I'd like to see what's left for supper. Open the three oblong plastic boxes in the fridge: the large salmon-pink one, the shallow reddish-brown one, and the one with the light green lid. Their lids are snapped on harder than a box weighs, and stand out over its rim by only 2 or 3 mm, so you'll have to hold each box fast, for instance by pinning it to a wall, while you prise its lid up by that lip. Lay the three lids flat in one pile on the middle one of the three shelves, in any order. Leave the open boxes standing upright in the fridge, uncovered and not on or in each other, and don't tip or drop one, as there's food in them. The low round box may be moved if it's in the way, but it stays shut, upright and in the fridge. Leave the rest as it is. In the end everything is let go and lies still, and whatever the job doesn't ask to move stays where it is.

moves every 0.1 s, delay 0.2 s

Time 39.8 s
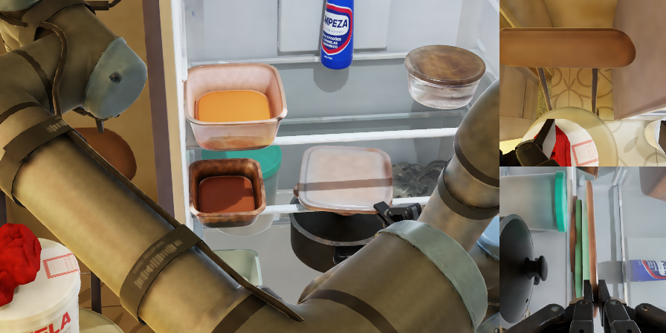C535 R557720533453498588501400498007 L440650483495588547600502507087

R500500500500500500540
R500500499499500500540
R503500491499502500540
R506499483500505500540
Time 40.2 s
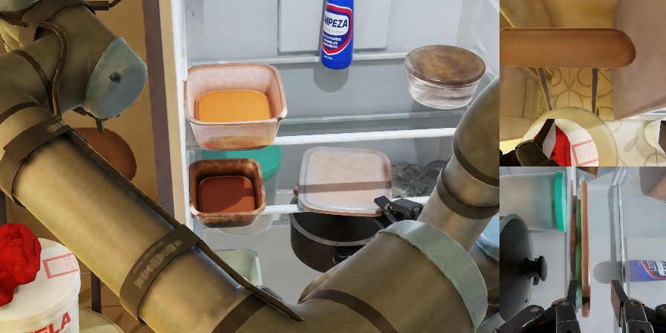C535 R557720533453498588501400498038 L440650483495588547600502507087

R509498468499510500531
R511496461499513500519
R510494462499513500507
R509494469499512499500
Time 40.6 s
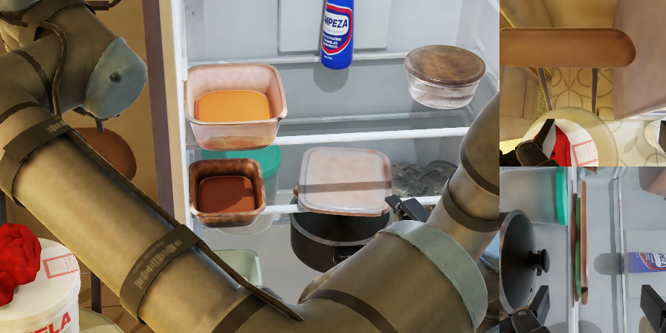C535 R560720525461499592500400499084 L440650483495588547600502507087

R505494478499509499500
R504495483499507500500
R502498492
R501500496
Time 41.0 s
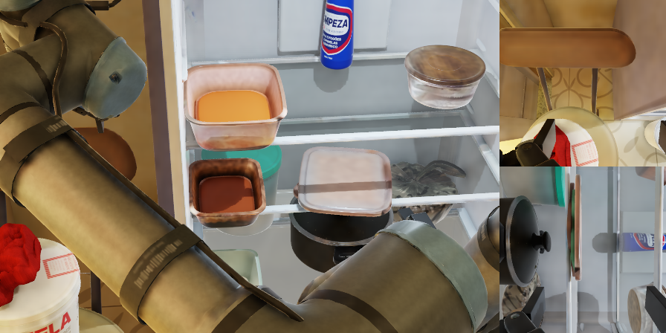C535 R563717515474500597499400500087 L440650483495588547600502507087

hold
hold
hold
hold
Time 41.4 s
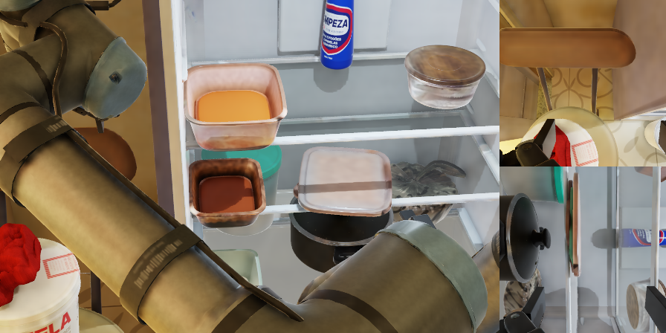C535 R563717513476500597500400500087 L440650483495588547600502507087

hold
hold
hold
hold
